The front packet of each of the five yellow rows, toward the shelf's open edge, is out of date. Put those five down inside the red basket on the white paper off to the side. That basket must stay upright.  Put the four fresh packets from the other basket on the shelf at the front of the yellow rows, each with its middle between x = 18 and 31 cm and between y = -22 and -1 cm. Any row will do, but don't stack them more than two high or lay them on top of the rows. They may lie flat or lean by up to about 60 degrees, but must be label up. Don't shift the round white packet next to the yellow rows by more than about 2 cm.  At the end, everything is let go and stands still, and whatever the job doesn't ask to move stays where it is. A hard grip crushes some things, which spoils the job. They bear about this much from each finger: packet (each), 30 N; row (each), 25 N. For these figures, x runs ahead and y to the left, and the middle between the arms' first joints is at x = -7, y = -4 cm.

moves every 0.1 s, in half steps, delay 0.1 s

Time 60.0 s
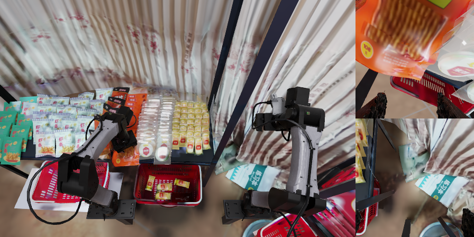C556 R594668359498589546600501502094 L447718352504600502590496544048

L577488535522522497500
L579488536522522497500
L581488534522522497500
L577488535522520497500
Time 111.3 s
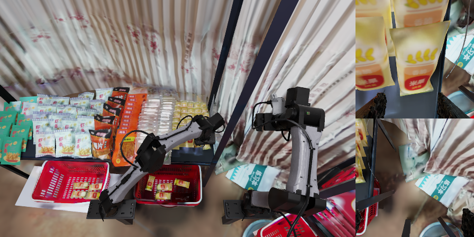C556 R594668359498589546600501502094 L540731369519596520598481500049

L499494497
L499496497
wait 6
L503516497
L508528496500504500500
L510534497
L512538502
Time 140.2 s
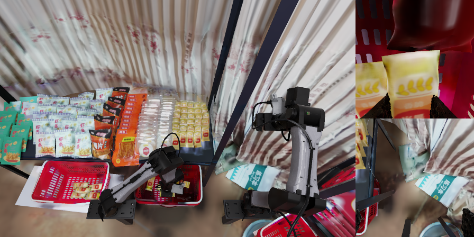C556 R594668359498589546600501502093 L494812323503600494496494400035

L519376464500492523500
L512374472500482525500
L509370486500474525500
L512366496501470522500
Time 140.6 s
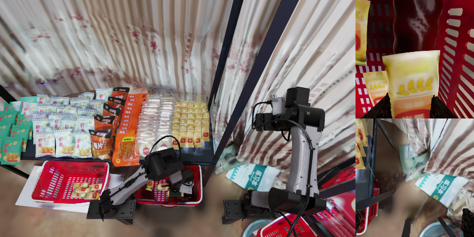C556 R594668359498589546600501502093 L505795320504600494500494400035

L507364498499468521500
L503364497500466519500
L499364496500466519500
L497362497499462516500
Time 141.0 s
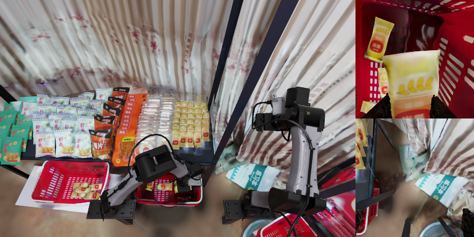C556 R594668359498589546600501502093 L515775323506600495517495402035

L493360508499458515500
L490360516498452512500
L486364523497448509500
L481370530495446507500
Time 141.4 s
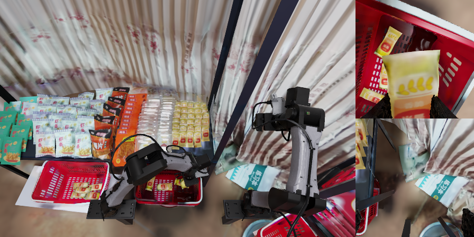C556 R594668359498589546600501502093 L522756327510600498537494407035

L476378538495444507500
L476386538494444504500
L482394540495444502500
L483398543496444501500
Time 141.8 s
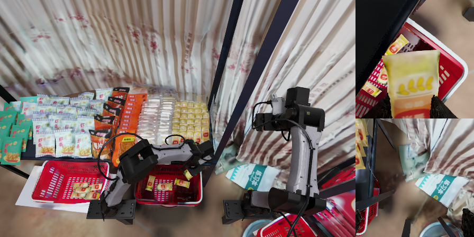C556 R594668359498589546600501502093 L525740337514599501561492421035

L492404548497444497500
L495410551499444496500
L501424551499446496500
L505438553499448497500
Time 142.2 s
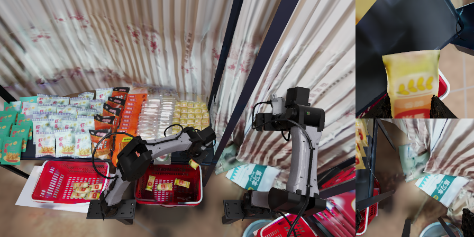C556 R594668359498589546600501502093 L530726347523597507579486440035

L494468536497460503500
L493490538495460507500
L494498542497456508500
L496498537499464508500
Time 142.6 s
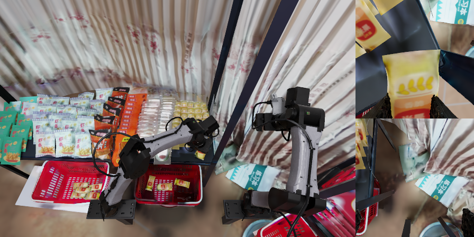C556 R594668359498589546600501502093 L536719355528595511588480457035

L501498547501460504500
L503502558501454503500
L496508549502462505500
L496522549502462505500
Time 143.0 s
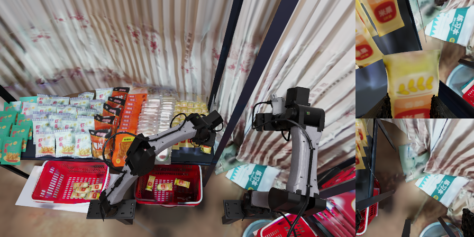C556 R594668359498589546600501502093 L542717363532593516593474473035

L500530549502462505500
L508544551504462501500
L505556546503466503500
L496564535505474504500
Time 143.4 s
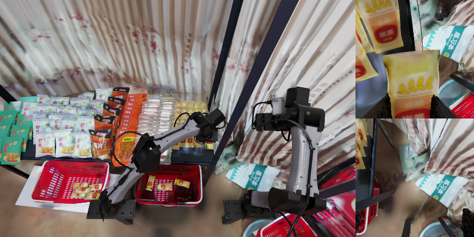C556 R594668359498589546600501502093 L545723368530593519595471488035

L495560528508482503500
L493550521509488503500
L488546515509492505500
L488536515509492505500
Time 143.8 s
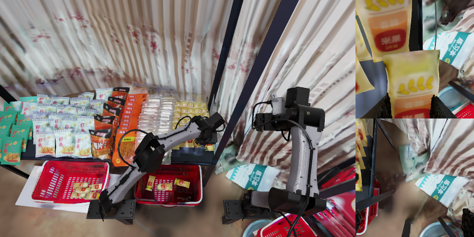C556 R594668359498589546600501502093 L546731369531593520595470493035

L487536513508494507500
L485534512508494507500
L484534509507496509500
L481536506507496511500
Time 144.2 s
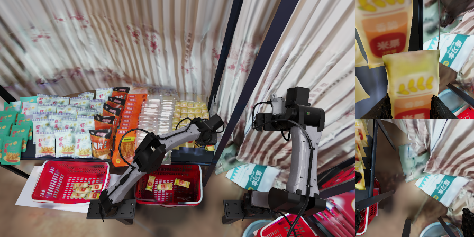C556 R594668359498589546600501502093 L546734370532592521595469494035

L481536506507496511500
L481536506507496511500
L482532504505496510514
L482526504505496510513
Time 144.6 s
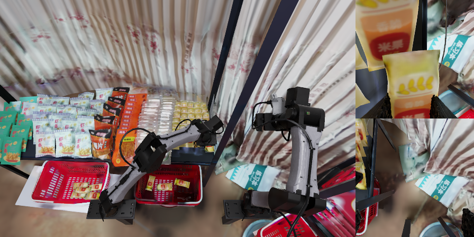C556 R594668359498589546600501502093 L546735370532592522595469494039

L482526504505496510508
L480526504505498510500
L478526503504498512500
L482520502505498510500
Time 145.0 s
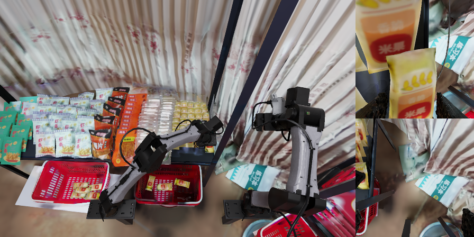C556 R594668359498589546600501502093 L545737370530593522595470495047

L490508505504498506500
L490508503504498506500
L489506501502500507500
L489506501
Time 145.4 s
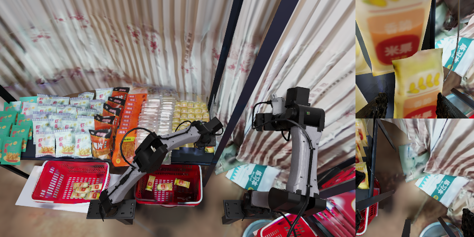C556 R594668359498589546600501502093 L545738371529592524596471495047

L489506501
L489506501
L490506499
L492504499
L494504500
L494504500
L494504500
L494504500
L494502500
L494502500
L494502500
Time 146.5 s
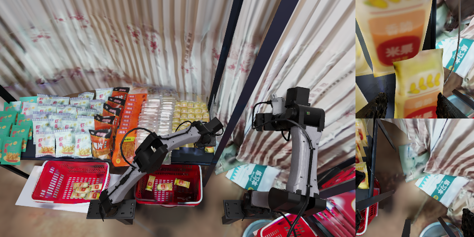C556 R594668359498589546600501502093 L545738371529592525596472494047

L494502500
L494502500
L496502501
L496502501
L496502501
L496502499
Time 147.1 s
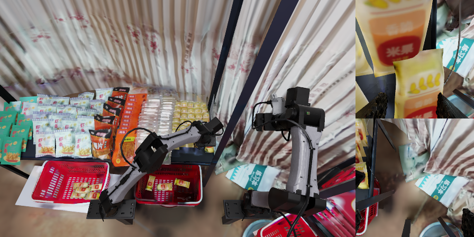C556 R594668359498589546600501502093 L545738371528593525596472494047

L497478503
L498452506
L496432505
L504418506
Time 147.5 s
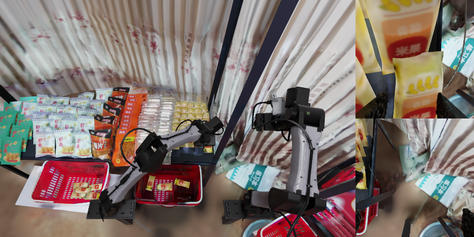C556 R594668359498589546600501502093 L543735371524594524597477495047

L498416493500502494500
L494420481498504493500
L486428461498508495500
L477422445497510497500
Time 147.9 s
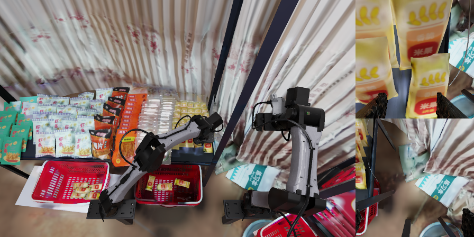C556 R594668359498589546600501502093 L538732371517596522599483497047

L469424432497514497500
L472424427498516493500
L494430443503514486500
L499446442503514486500
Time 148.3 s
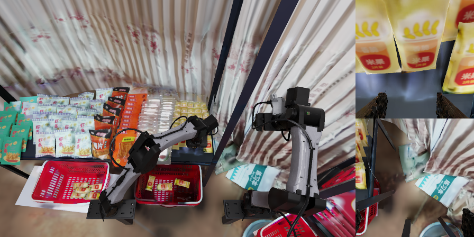C556 R594668359498589546600501502093 L526730363507598516600493495047

L501458437503516486500
L512460447503516484500
L518464449506518483500
L518472449508518482500
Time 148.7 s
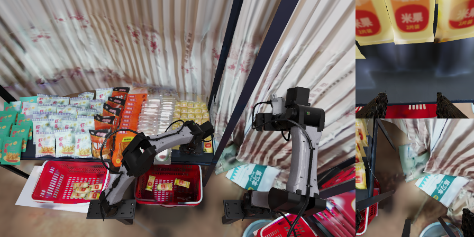C556 R594668359498589546600501502093 L519732355500599512599501490047

L520474454508516482500
L529482453511520481500
L535492455514522479500
L532496452513522481500
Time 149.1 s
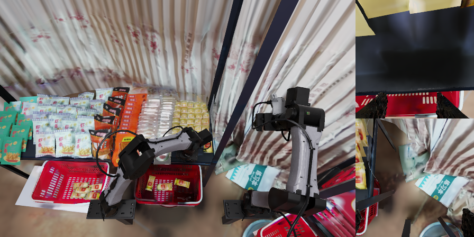C556 R594668359498589546600501502093 L512738346493599512598509483047

L537504449513524481500
L542508451515526482500
L541512449515526482500
L542516447515528482500
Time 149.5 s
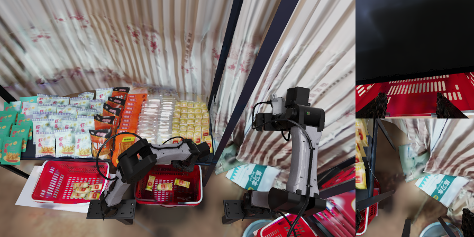C556 R594668359498589546600501502093 L507746337485598514594518471047

L541520449515528480500
L542520451515528480500
L541526455515528480505
L540532457514526479505
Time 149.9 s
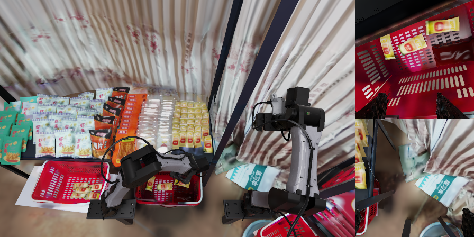C556 R594668359498589546600501502093 L504754329481596520588526459049

L536536457513524481500
L528548463511520481500
L521560469510516482500
L520554477508512484500
